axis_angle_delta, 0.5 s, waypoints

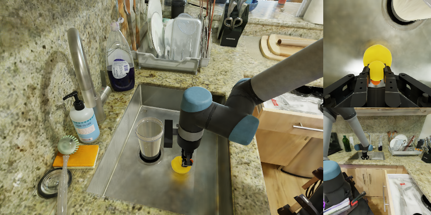R 363 416 73, 0 0 -100, 90 -44 1, 21. Camera 57 656 673, 67 -31 -68, -41 -91 2

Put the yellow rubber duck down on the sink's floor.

position: 0.0 0.0 -0.9; gripper: 0.0
